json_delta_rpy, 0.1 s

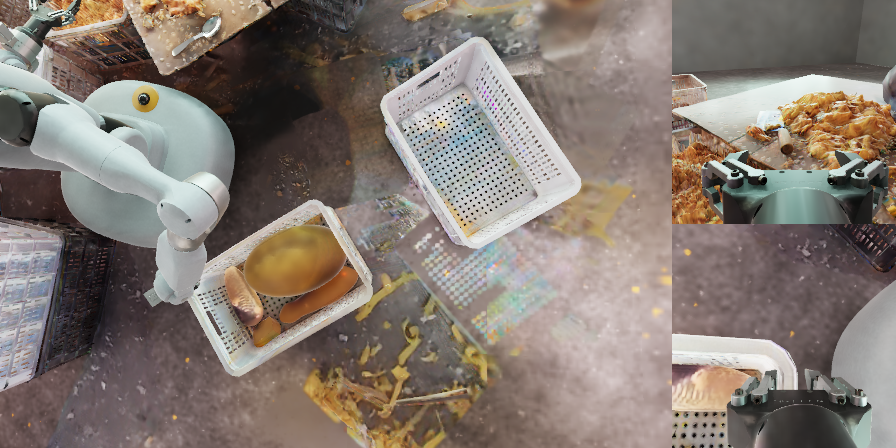R -331 -313 252, -11 33 -94, 67 72 17, 33. L 416 201 438, 95 -15 -28, -15 -99 0, 102. Camera -41 -905 1438, -1 14 -99, 26 -96 -14

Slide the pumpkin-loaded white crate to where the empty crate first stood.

{"right": {"position": {"x": 22.9, "y": 16.0, "z": 1.7}, "rotation": {"roll": 1.2, "pitch": -1.7, "yaw": -1.6}, "grip": 0.30}}
